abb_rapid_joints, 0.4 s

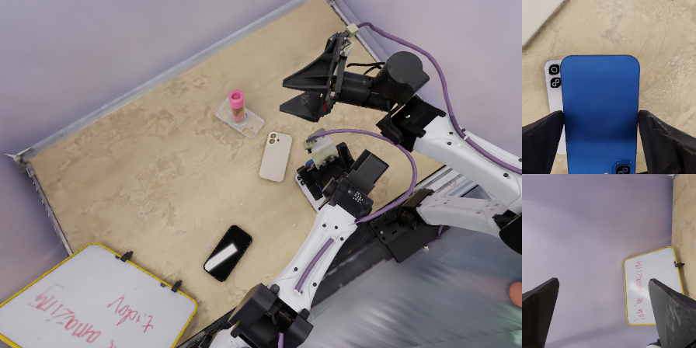R joints 9 75 52 24 -37 91, 372 -120 343, 71 70 -1, -2 0 -100, 90. L joints -71 127 109 -47 -28 -66, 217 -165 101, 55 -19 -81, -4 -98 21, 71. Camera 185 62 837, 17 -11 -98, -54 -84 0
T_ROB_R: MoveAbsJ [8.8,75.1,51.8,23.6,-36.5,90.8], vmax, fine, tool0;
T_ROB_R: g_MoveTo 89.7;
T_ROB_L: MoveAbsJ [-71.0,126.6,108.5,-47.4,-28.1,-66.0], vmax, fine, tool0;
T_ROB_L: g_MoveTo 71.4;

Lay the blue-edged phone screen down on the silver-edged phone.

T_ROB_R: MoveAbsJ [8.7,74.9,51.8,24.3,-36.6,90.8], vmax, fine, tool0;
T_ROB_L: MoveAbsJ [-71.8,133.9,111.6,-55.2,-32.6,-68.0], vmax, fine, tool0;
T_ROB_L: g_MoveTo 57.8;
